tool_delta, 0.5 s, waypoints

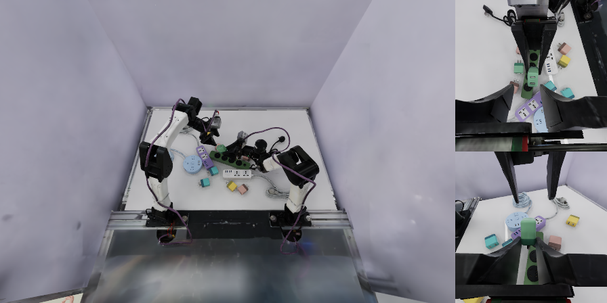R -8 810 494, -97 -1 24, 24 9 97, 26. L -53 742 521, 81 57 -14, -17 1 -98, 56. Camera 944, 0 86 52, 100 0 0

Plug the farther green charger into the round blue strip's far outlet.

R512494500504505497474 L498517502494501497499
